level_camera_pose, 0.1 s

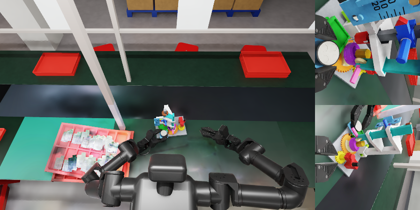R 290 1136 501, -64 53 56, 66 0 75, 15. L 21 1255 534, 61 50 62, 70 1 -71, 53. Camera 1319, -2 85 53, 100 2 0
R573784375436553556566500575015 L505814383561550562570501429053

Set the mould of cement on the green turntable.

R573784375436553556566500575016 L505813384561550562571501429012
